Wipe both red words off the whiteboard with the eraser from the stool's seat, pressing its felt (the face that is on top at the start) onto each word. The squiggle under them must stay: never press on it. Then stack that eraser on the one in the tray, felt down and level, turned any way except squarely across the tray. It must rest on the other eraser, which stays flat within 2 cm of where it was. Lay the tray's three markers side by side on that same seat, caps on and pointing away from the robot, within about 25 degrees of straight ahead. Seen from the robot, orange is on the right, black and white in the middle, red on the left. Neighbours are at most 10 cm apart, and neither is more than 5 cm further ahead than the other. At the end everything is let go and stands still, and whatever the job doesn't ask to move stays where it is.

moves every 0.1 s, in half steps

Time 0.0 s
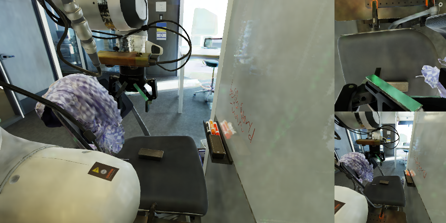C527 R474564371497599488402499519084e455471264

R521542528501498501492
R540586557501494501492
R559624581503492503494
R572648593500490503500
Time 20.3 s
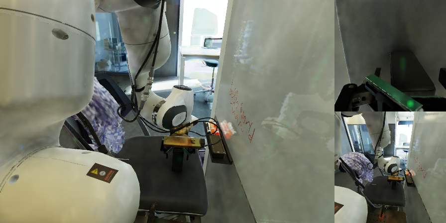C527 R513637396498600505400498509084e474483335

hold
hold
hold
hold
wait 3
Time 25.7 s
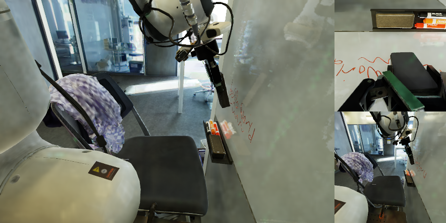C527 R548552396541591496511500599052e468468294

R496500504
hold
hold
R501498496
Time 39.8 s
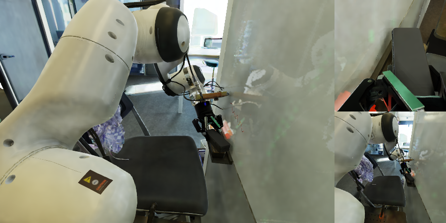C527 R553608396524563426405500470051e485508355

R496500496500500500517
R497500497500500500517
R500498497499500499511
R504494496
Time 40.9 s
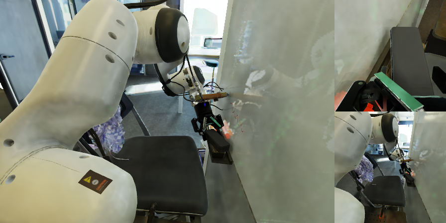C527 R552609395523563426405499470068e485508355

R494468524
R484442551
R481432587521504492460
R479436612542508488460
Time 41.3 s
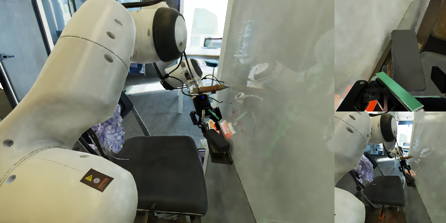C527 R550601403525565428405504470061e484507355

R480456619565516484461
R483472619582522481471
R490490620590524478481
R493502615593526478491
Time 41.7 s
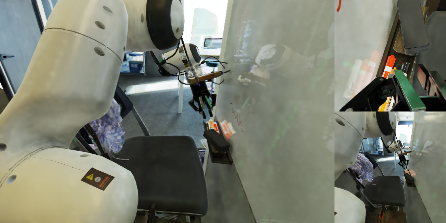C527 R550595423530584455405525483026e482500351

R503526605583524482500
R514546596572522488500
R526564583554518493500
R537576574541514495500
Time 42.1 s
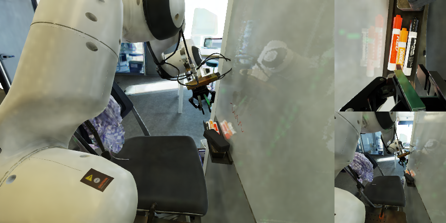C527 R553598438536592483407536502026e482496348

R544582572534512496500
R550588578528510496500
R538568561521506498500
R527546547514504500500
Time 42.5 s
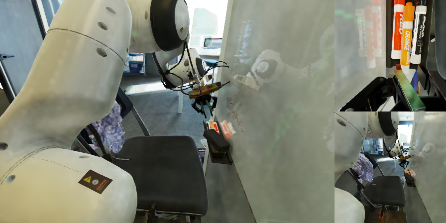C527 R559607445538592492408538509026e484501351

R516528532510504501500
R510514524509504503500
R506510520507502504500
R507512515506502503500
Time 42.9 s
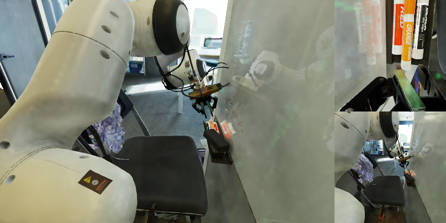C527 R559608447538592493408538510026e485503353

R506514511
R503514508
R500510506
R499504504
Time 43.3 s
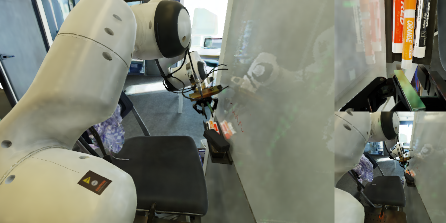C527 R560610448537593494408538512026e486505353

hold
R497496500
R496496499
R497498497
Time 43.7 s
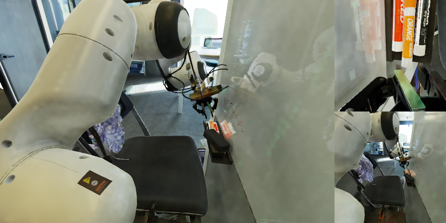C527 R560610449537593495408538512026e486505354

R497498497
R498498496
R498498496
R498498496
R498498496
R498498496
R498498496
R498498496
R498498496
R498498496
R498498496
R503512497500498503500
R506522497
R506524497
R508530500
R507532504
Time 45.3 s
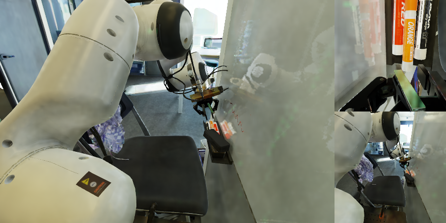C527 R561611448536593494408537511026e487505353

R507532507
R507530510
R507528510
R510526510
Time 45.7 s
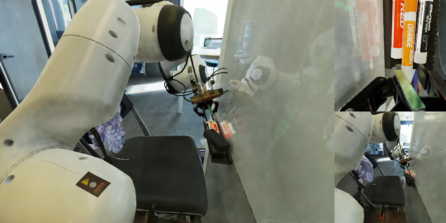C527 R561614447536593494407536511026e487507354

R510524510
R510524510
R509524508
R507522510
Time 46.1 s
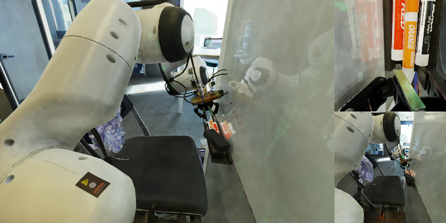C527 R562615447536593494407536511026e488507354

R507518510
R506516511
R506514511
R506514511
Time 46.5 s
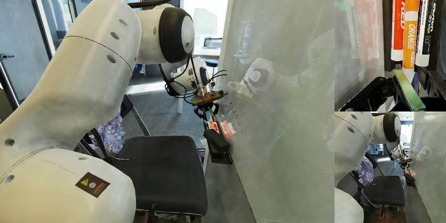C527 R562616447536593494407536511026e488508354

R504512510
R504512507
R504512504
R503512503
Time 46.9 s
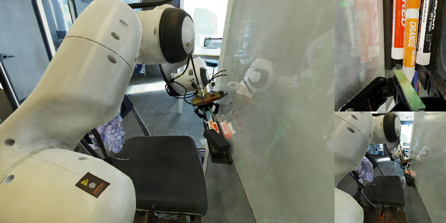C527 R562616448536593495407536511026e488508354

R503512503
R503512503499498501474
R503512503499500501474
R503510503500500500476
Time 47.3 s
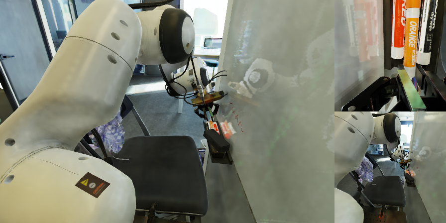C527 R562617448536593495407536510018e488508354

R501508501500500500482
R501508501500500500482
R501508501500500500482
R501508501
R501508501
R501508501
R501508501
R501494501
R500482500
R500468500
R500452500
R484426499500506503490
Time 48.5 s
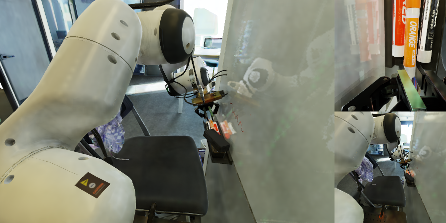C527 R563616449536593496407536511018e488507354

R467402494503512506490
R426406474510546518490
R387420456522578529490
R377450432526606528490
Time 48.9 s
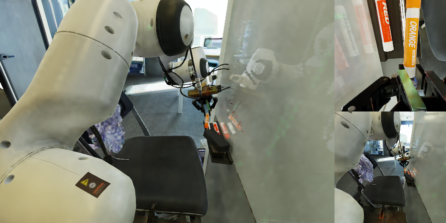C527 R555607449526596498409525534018e486502351

R379476413526620522490
R394494397523628514490
R407502389521630507490
R418506389523632502490
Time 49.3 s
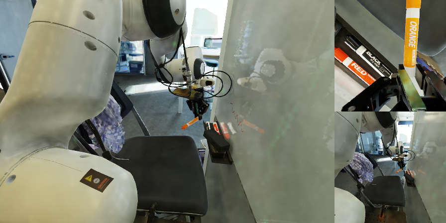C527 R542609440517598498445511583018e481494346

R422508387521634501490
R425510387521634501490
R425510390521634501490
R428514396523632499490
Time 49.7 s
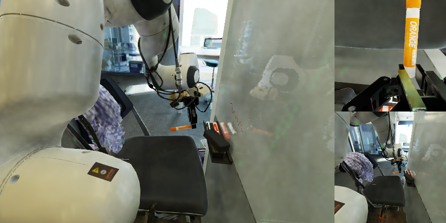C527 R535614428516599498508501600018e475488342

R430518400523630499490
R434526407521626501490
R437532412521624501490
R444542422521622501490
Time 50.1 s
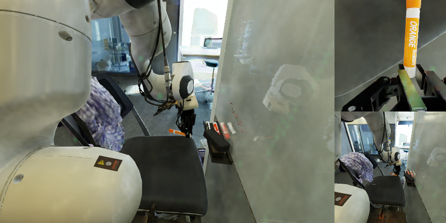C527 R528621418516599498565491575018e470485339

R447550431520620502490
R453560439518618501490
R460570446518616501490
R471582455516602498490
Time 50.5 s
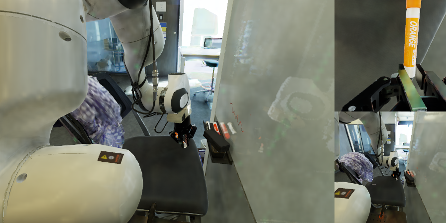C527 R523630410515599499595486526018e467486341

R478592462513586498490
R489590473507558498490
R497586483503534500490
R497574492501518501490
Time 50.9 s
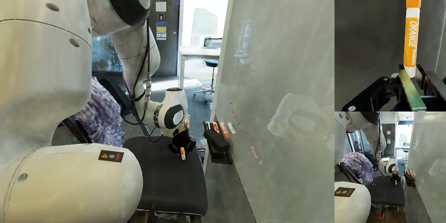C527 R522643406516599499599484500018e465492348

R500564500501512501490e509544539
R502548507501508501490e508536530
R499536510
R495520511
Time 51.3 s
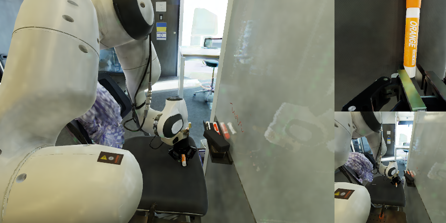C527 R524653405517598498598483495018e466499354

R493506510
R492498509
R492496509
R490496507
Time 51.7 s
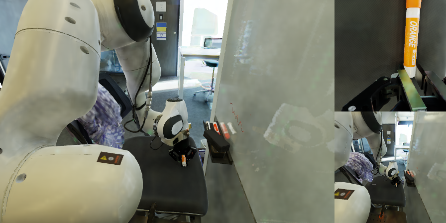C527 R524653405517598498598483495018e466500355

R490498504
R490496504
R492496503
R492496503
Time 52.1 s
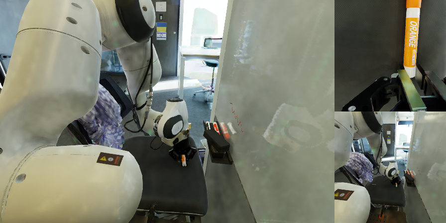C527 R524654406517599498598483495018e467500355

R492496503
R492496500
R493496499
R496496496
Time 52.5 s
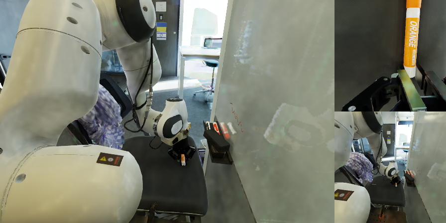C527 R523654407516599499599484495018e467500355

R497496494
R498496493
R500496494
R500498494
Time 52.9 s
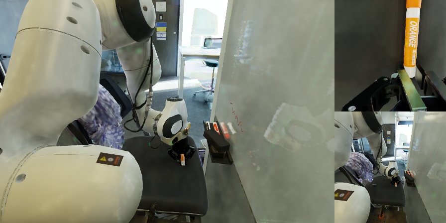C527 R523653407516599499599484495018e467500355

R501498493
R503498494
R503498494
R503498494500500500514
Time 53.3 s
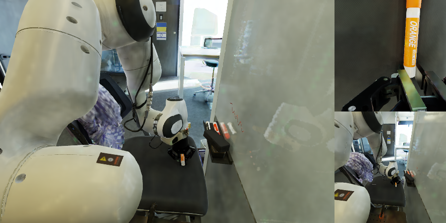C527 R522653406515599499599485495018e467500355

R503498494500500500513
R503498497500500500513
R501498499500500500506
hold
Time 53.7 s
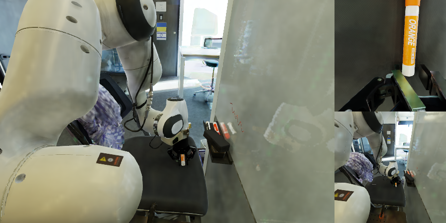C527 R523653406515599498599485494031e467499354

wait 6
R494456503500492500492
R490412504499484501492
R490378510493448502494
R492360514489414503500
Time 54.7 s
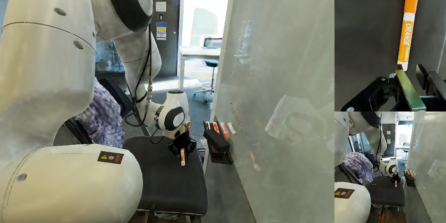C527 R523643408515599499598485509023e466493349

R495362514486388506500
R502368510483376506500
R510380512483372506500
R516390518482370505500
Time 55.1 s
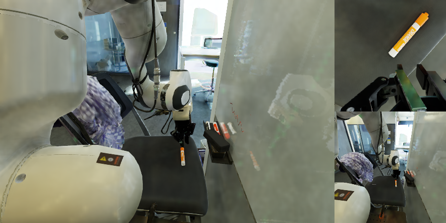C527 R523624410512599499575491565023e469483337

R522402529480368503500
R529410539479368499500
R539422549476368496500
R545432554474368492500
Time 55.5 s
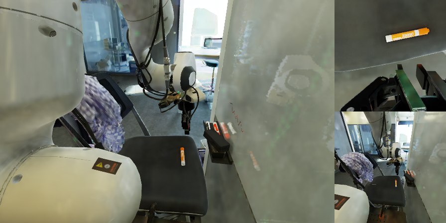C527 R526609414511599498518500598023e471479330

R554442559473370491500
R560450565473370488500
R565460568471372487500
R571470570471372487500
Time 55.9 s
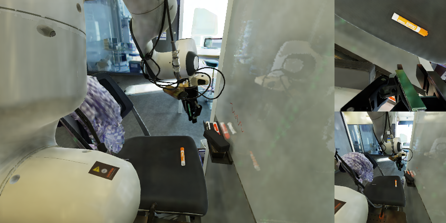C527 R532600420517598496461510591023e473479329

R575488569471376487500
R580500570473380488500
R588528561473394491500
R593552556476406494500
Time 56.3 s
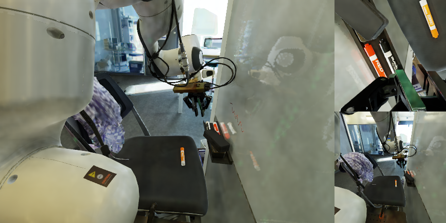C527 R543596427524597497414522545023e477482334

R595578549479422496500
R593594544482434499500
R570578542489456497500
R546556541496474496500
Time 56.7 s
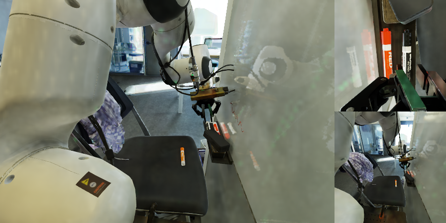C527 R554605428523597495404524515023e483489340

R525534540500486494500
R511518538503492494500
R509512534503494494500
R509514528503496494500
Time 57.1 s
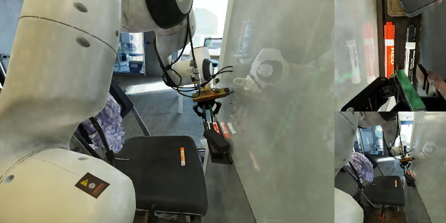C527 R555606430524597496404525511023e484491342

R509516522
R509516514
R506510508
R504504504
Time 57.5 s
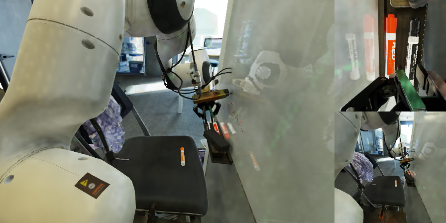C527 R556609433526597496404526509023e485493343

hold
R499494499
R497496497
R496496496
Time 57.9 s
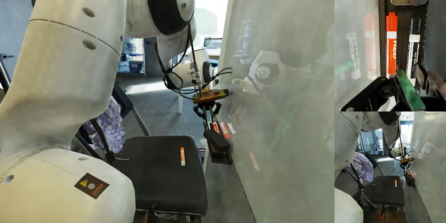C527 R556609433526596497404526511023e485493344

R497498494
R497498494
R497498494
R497498494
R497498494
R497498494
R497498494
R497498494
R497498494
R497498494
R498498496
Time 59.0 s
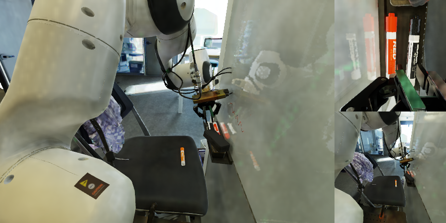C527 R556608433526596497404526511023e485493343

hold
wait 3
R500506500
R501510501
R503516500
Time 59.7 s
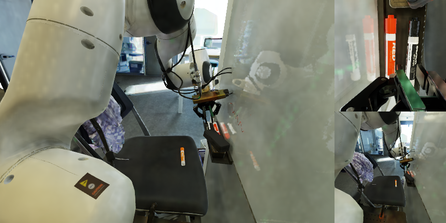C527 R556608432526597496404526511023e485492343

R504518501
R506522503
R507524507
R509526508
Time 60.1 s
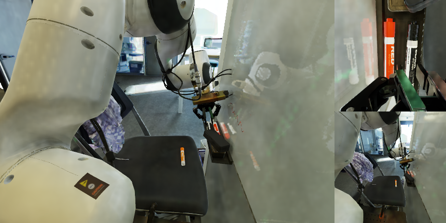C527 R556610431525597495404526511023e485493343

R510528512
R512528514
R514528514
R514526514
